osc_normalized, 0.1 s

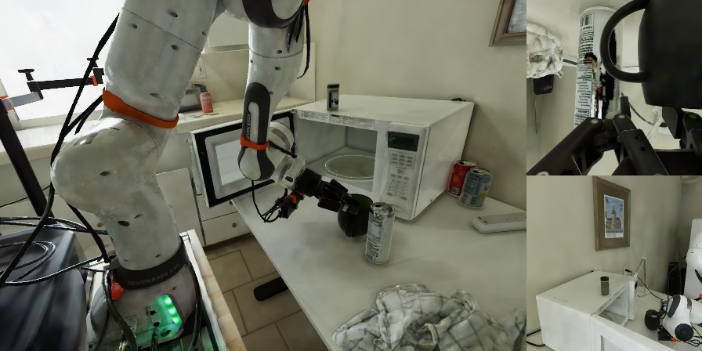R 509 11 116, 56 -73 -39, 78 62 -3, 37. Camera 45 -461 519, 36 84 -42, 90 -43 -8

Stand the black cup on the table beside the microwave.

[-0.041, 0.050, 0.081, 0.000, 0.000, 0.000, 0.18]
